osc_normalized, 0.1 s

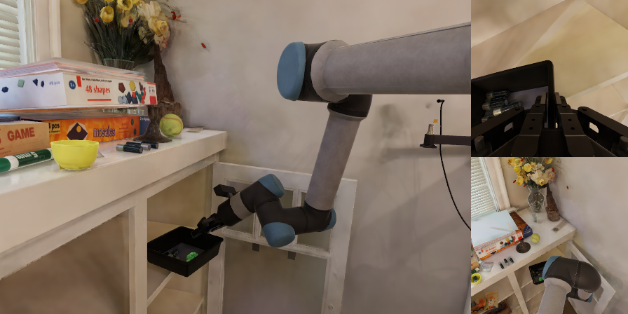R 537 -556 -300, 74 -22 -64, -50 -81 -31, 8. Camera 458 325 103, -2 -98 -18, -100 1 6

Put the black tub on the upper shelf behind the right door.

[0.141, 0.009, -0.007, -0.003, -0.010, -0.003, 1.00]
